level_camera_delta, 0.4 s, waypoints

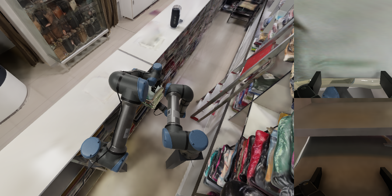R 12 1308 835, -80 -31 52, -55 -1 -84, 88. L 95 1104 794, 4 100 -3, 63 0 78, 88. Camera 1326, 0 85 53, 100 0 0

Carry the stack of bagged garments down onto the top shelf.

R477498517500500500500 L476502515502500503499
